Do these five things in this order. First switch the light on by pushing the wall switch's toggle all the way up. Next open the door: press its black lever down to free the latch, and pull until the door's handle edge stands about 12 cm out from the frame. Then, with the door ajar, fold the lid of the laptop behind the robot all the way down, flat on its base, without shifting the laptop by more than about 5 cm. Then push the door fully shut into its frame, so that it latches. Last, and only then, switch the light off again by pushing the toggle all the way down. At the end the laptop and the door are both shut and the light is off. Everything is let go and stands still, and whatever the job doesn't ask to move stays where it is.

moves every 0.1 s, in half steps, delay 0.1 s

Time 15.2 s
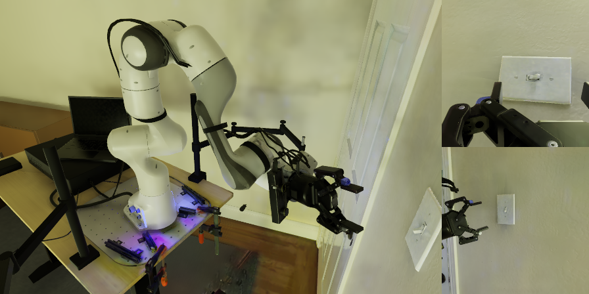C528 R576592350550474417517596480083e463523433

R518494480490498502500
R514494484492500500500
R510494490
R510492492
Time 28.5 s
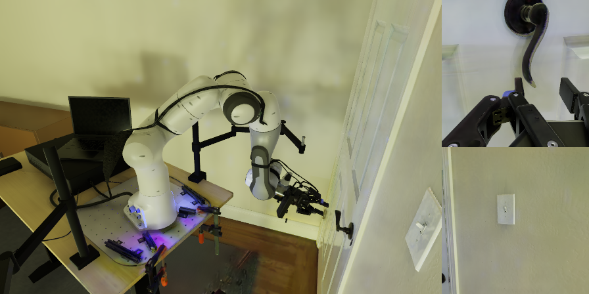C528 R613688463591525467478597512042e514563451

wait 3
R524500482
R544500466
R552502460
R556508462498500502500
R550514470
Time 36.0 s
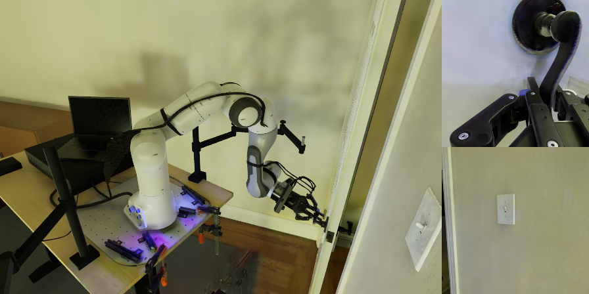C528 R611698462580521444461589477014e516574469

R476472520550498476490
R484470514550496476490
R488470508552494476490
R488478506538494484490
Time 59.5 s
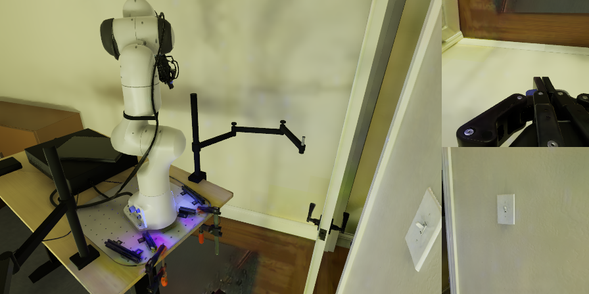C528 R444595596534593512412528537001e439521469

R776480460510524454500e510492464
R804472428506526446500e508492462
R730474436504518456500e502492466
R759470404502520454500e502492462
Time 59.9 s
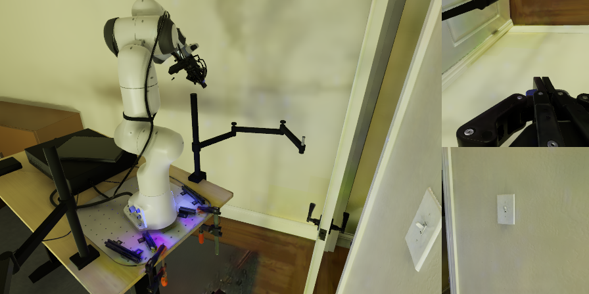C528 R489592590557582507426547549001e443521466

R775464368496522448500e498492460
R709468391498516458500e494494464
R725466356492516456500e492494462
R729462322486516454500e490494462
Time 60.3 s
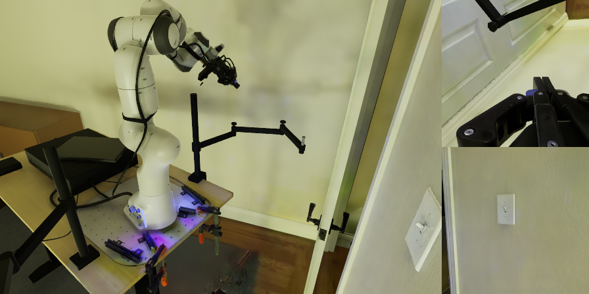C528 R529588573573568496445563555001e445520463

R667468359488510462500e486494466
R675470325484512462500e484494466
R667468297476512462500e482496466
R676464255470514460500e478496464
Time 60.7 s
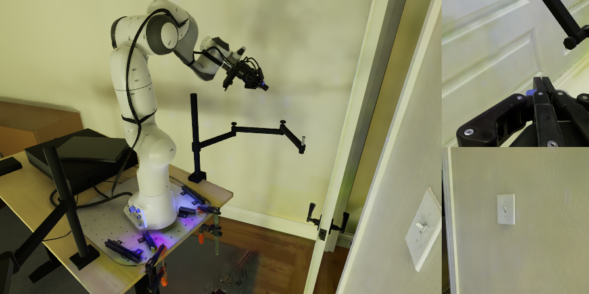C528 R560583548584551482464578551001e446519460

R619476315478508472500e478496470
R599482309476506478500e474496474
R579484303472506480500e470496476
R576484275466506480500e468498476
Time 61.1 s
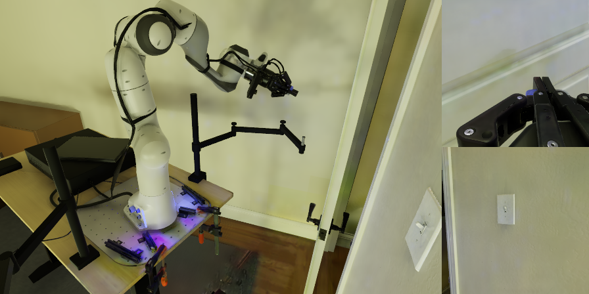C528 R584580514588535467480589540001e446519456

R564492260464506484500e466498478
R542502270466504490500e466498482
R519506294468504494500e464498486
R501508326472502498500e464500490
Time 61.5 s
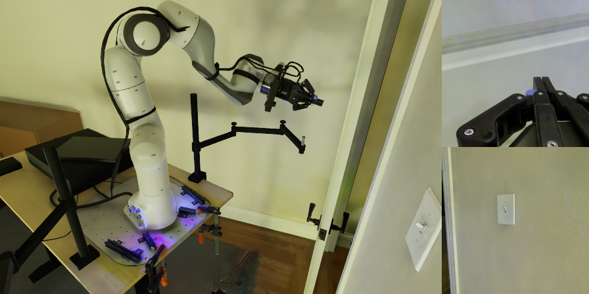C528 R596579476587520454489597522001e444519454

R489510358478500500500e466500494
R483510388482498500500e468500496
R481508420488496500500e470500496
R482506454494494500500e474500498
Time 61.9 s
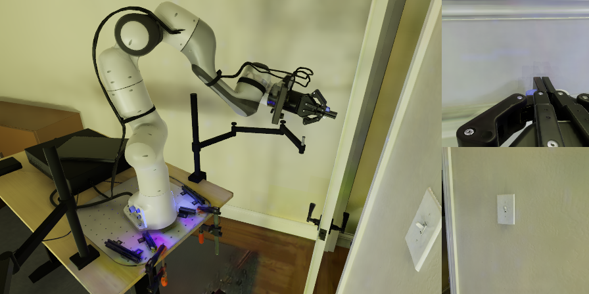C528 R598580451584514448489599509001e442519453

R484502484498492500500e476500498
R488500504502492498500
R488500512504492498500
R490500512504492498500
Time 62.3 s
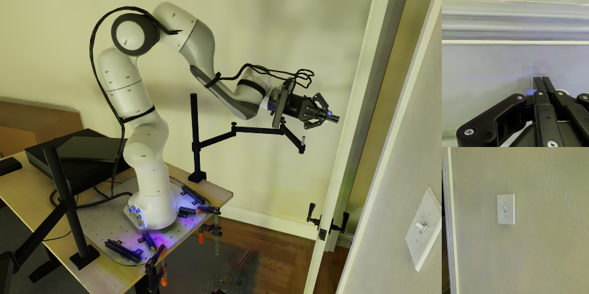C528 R597580446584513447488599505001e441519453

R490500512504492498500
R490500512504492498500
R490500510504494498500
R492500506
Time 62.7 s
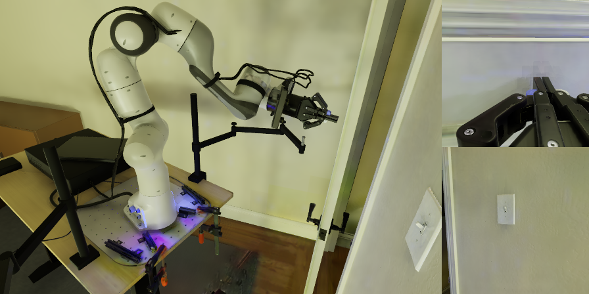C528 R596581447585513449489599506001e440519453

R496500502
hold
hold
R504500502
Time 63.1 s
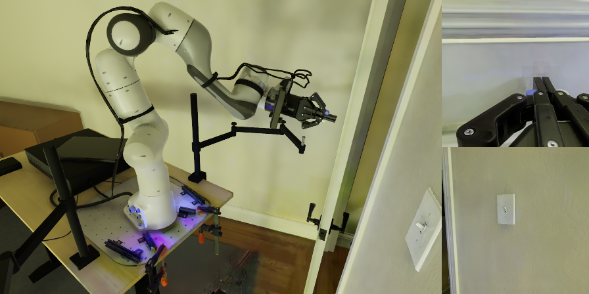C528 R595580447586513450489599507001e439519453

R504500504
R504500504
R504500502
hold
hold
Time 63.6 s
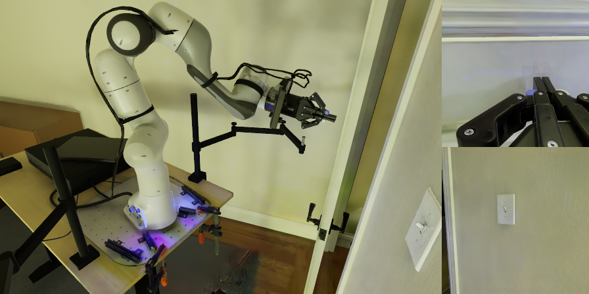C528 R595580447586513450489599507001e439519453

hold
R510500496
R518500492
R524500488
R532500488
R536502488
R538504488
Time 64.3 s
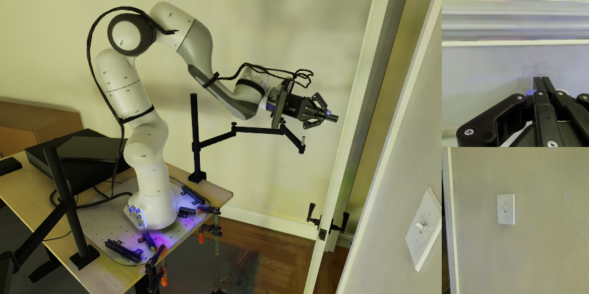C528 R596580446586512450490599507001e440519452

R540504488
R540504488
R542504486
R546504484
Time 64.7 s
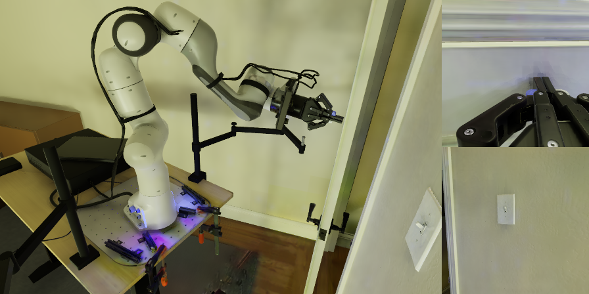C528 R600580444585512449490599506001e443519452

R556504478
R568504474
R576504471
R580504469
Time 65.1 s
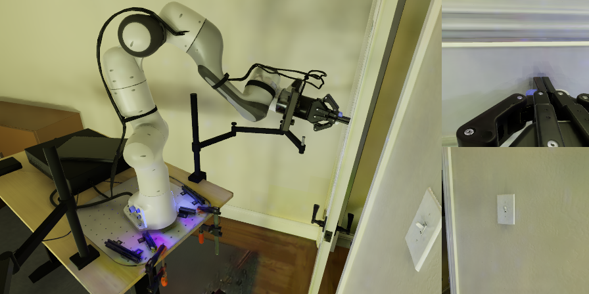C528 R605580442585512450490599506001e448519451

R580504471
R578504473
R572506476
R566506480
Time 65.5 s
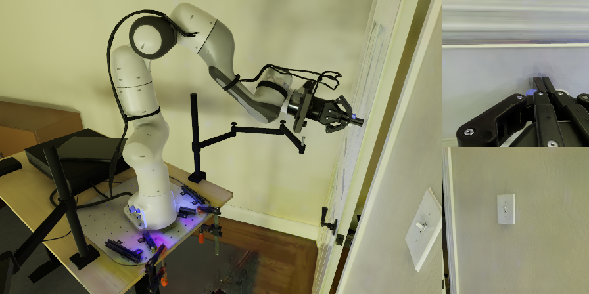C528 R613580437585512449490599506001e456520451

R560506482
R554506484
R548504488
R542504490
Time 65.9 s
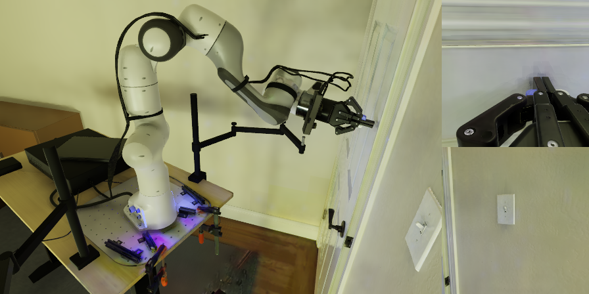C528 R620580435585512449490599506001e461521450

R538504492
R534504492
R530504492
R528504492
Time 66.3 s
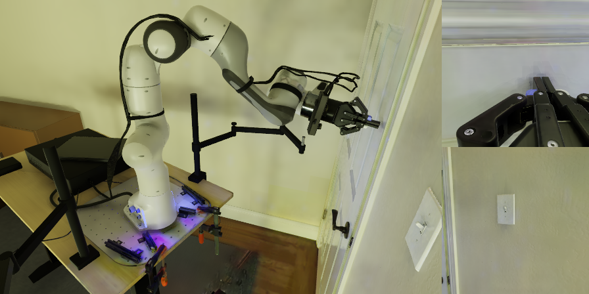C528 R623580434585512449490599507001e465522449

R526504492
R524504492
R524504494
R524504492
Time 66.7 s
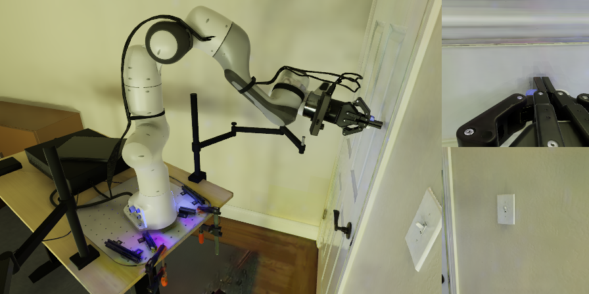C528 R625580434585512449490599507001e466522449

R524504492
R524504492
R524504492
R524504492
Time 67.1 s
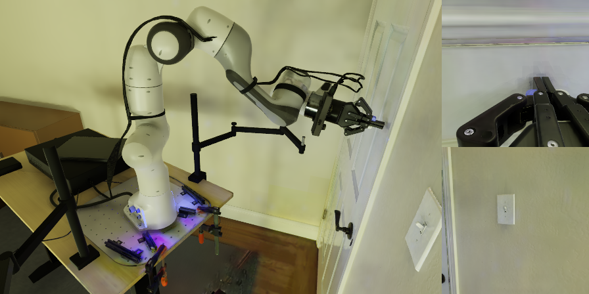C528 R626580433585512449490599507001e467523449

R522504494
R520504494
R520504494
R520504494
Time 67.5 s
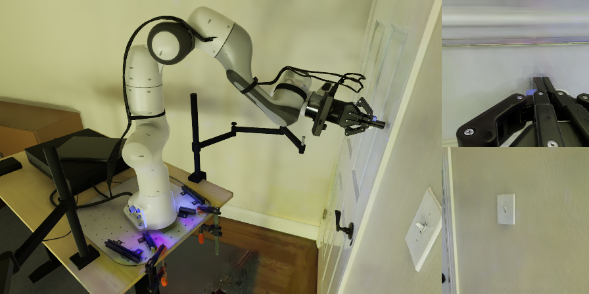C528 R626580433585512449490599507001e467523449

R520504494
R520504494
R520504494
R520504494
R520504494
R520504494
R520504494
R520504494
R520504494
R490506492500498504540
R462506490500498504540
R432504486498498504540
R426498485498500502540
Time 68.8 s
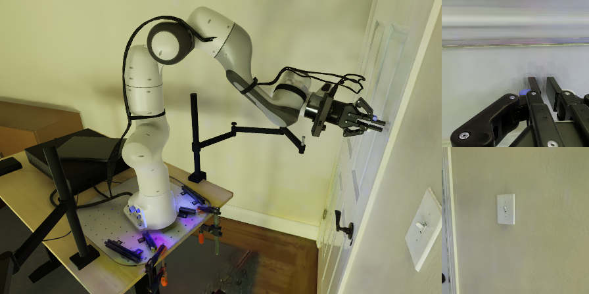C528 R625581433585513450489599507017e466522449

R416498467500504502540
R414498449502506502540
R412502431504510502540
R428502442504508502536
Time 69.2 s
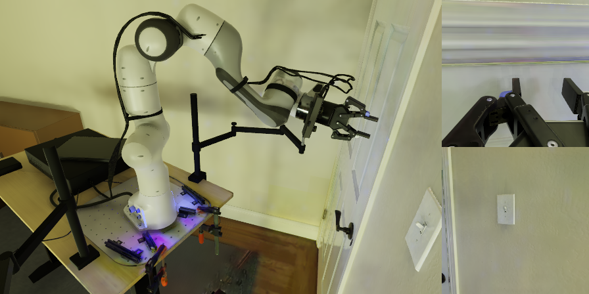C528 R616581428584513448488599507052e459520449

R438504436504508502528
R446504430504510504519
R449506416504512504510
R458506428504510504500
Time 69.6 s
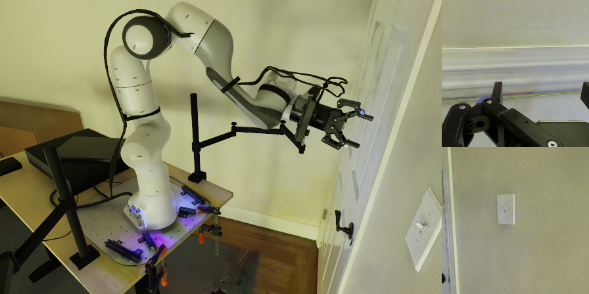C528 R609582418581515444488599509083e454519448

R459506426504512504500
R459506426502512504500
R455506418502514504500
R460506432502510504500
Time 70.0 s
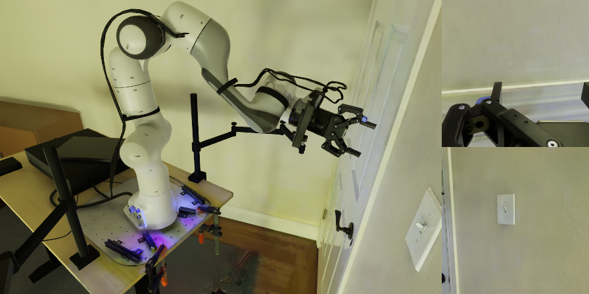C528 R604583406577517439487599511083e452519447

R458506428504512506500
R459504426504512506500
R457504416504514506500
R460504430502512506500
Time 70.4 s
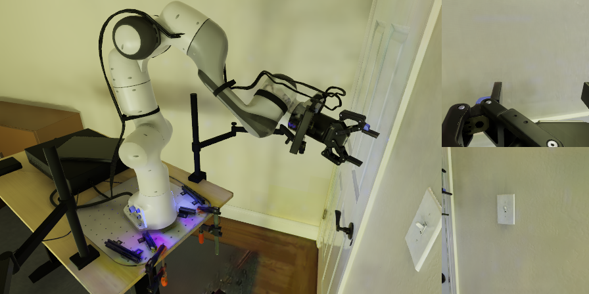C528 R600584395573519434487598514083e451519446

R460506428502512506500
R461506426502512508500
R457506418504514508500
R462506432504512508500
